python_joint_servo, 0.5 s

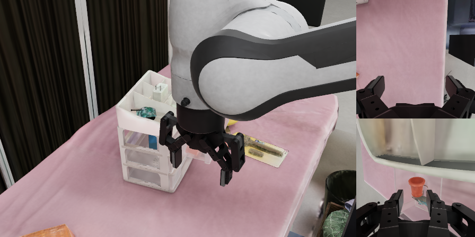R joints -13 8 26 -133 54 127 -81, 469 -12 186, -12 68 -72, 12 -71 -69, 34. L joints -1 -40 0 -153 -1 113 45, 332 245 309, -1 -1 -100, -100 1 1, 85. Camera 114 689 760, 42 -71 -57, -87 -50 -1
right.servo_j([-0.230, 0.142, 0.455, -2.316, 0.941, 2.225, -1.413])
right.gripper.move(0.034)
left.servo_j([-0.011, -0.695, 0.008, -2.678, -0.011, 1.974, 0.789])
left.gripper.move(0.085)

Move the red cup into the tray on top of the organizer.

right.servo_j([-0.207, 0.205, 0.471, -2.306, 0.984, 2.300, -1.427])
